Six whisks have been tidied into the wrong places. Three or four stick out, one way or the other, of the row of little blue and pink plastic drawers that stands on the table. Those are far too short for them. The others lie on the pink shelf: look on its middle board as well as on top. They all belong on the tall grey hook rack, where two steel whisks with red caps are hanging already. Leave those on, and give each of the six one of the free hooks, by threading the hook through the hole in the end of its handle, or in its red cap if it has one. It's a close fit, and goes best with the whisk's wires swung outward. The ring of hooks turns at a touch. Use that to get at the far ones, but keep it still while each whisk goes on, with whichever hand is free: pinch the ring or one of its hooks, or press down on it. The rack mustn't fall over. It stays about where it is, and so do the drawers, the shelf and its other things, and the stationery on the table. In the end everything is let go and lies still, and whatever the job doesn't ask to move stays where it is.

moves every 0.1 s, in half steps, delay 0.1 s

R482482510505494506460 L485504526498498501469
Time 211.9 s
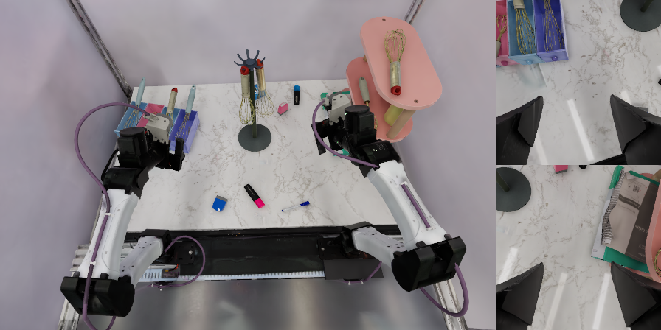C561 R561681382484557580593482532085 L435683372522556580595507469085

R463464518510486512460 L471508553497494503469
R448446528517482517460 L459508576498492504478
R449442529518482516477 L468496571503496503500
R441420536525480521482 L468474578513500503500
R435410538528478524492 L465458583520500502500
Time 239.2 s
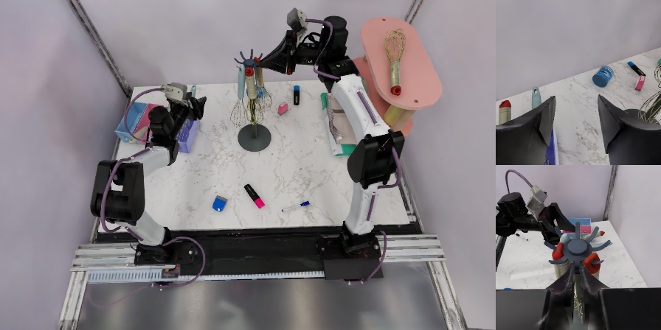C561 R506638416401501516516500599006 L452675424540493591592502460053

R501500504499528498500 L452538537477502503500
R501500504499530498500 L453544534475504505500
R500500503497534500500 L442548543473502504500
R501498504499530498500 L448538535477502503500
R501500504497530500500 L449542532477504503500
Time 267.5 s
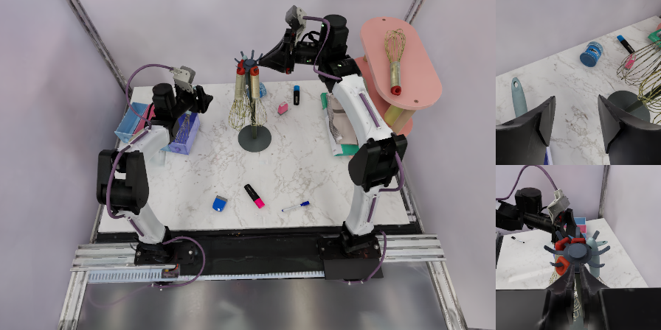C561 R505636415402502522522501598006 L458682431549520585587493451053

L434554549480476527500
L439548545482478525500
L435550544480478527500
L437546539482478525500
L438542538484480524500
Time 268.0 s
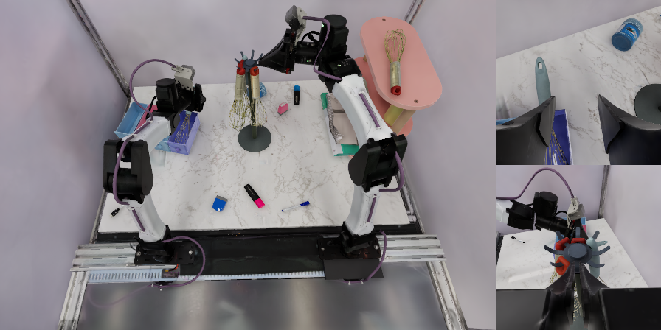C561 R505636415402502522522501598006 L449694439533536587594500465053

L452528527487486519500
L458522524490488516500
L464514522491490515500
L466508525494492515500
L467510522495494512500
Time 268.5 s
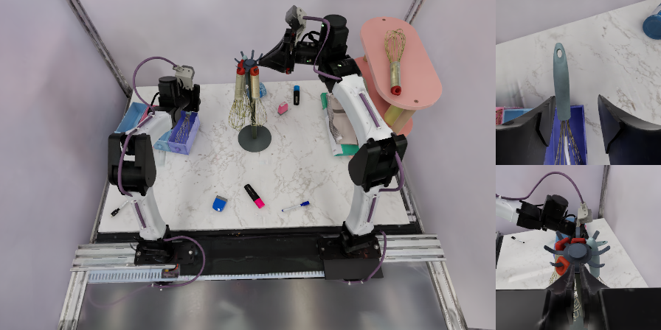C561 R505636415402502522522501598006 L442701443520547586596506474053

L470508520496494511500
L471504519495496509500
L474500519498496510500
L477498519498496510500
L476500518498496510500
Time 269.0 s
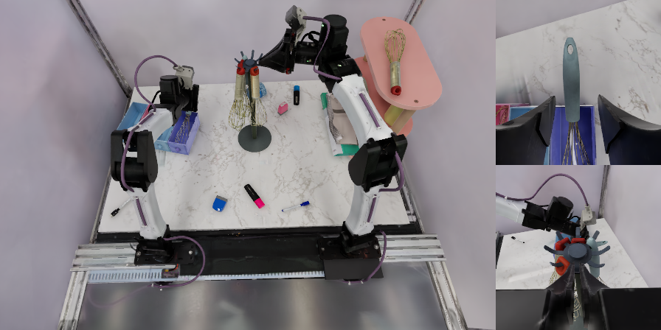C561 R505636415402502522522501598006 L439705445515551585597509478053

L480498517498498507500
L483494514
L486490511
L489486512
L489484512
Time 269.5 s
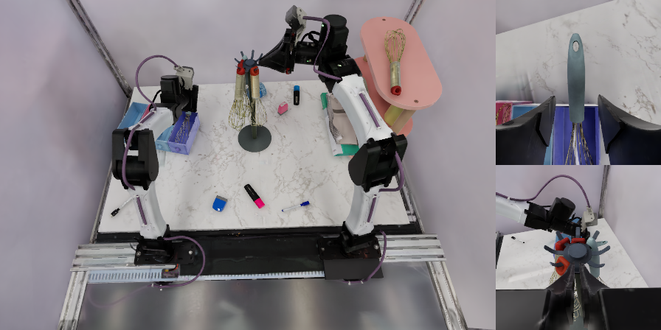C561 R505636415402502522522501598006 L437707446511553584597511480053

L490486510
L495494504
hold
L504504499
L506504501
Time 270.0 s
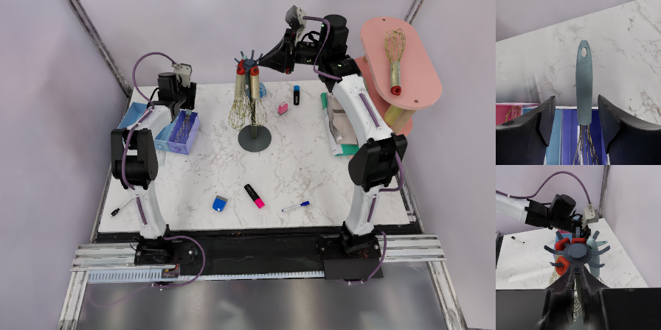C561 R505636415402502522522501598006 L435705447510552585597513480053

L506502501
L506498501
L506496501
L504496502
L504496502
L503496500
L503498500
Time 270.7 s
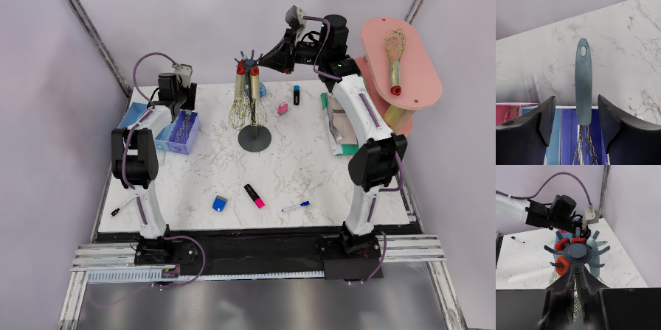C561 R505636415402502522522501598006 L435705447511553584597513480053

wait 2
L509504492508500494500
L515510487515502490500
L515520490515502490500
L513518497512502490500
L510496518512500493500
